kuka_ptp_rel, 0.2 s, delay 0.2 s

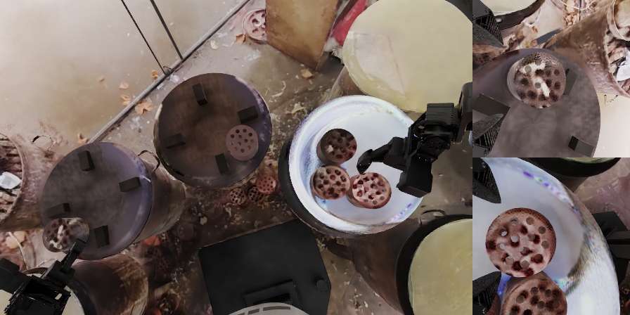R joints 56 -100 -27 -92 1 -45 64, 254 -418 101, -29 18 -94, 64 77 -5, 92. L joints 62 60 41 -126 105 23 51, 317 508 96, 47 30 -83, 53 -85 0, 91. Camera 275 -87 857, 21 4 -98, -28 -95 -10

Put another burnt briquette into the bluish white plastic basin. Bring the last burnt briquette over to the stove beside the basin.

R: PTP_REL {A1 -2.25, A2 13.98, A3 -5.33, A4 -9.10, A5 -3.60, A6 12.38, A7 5.77}
R: GRIP(84.5)
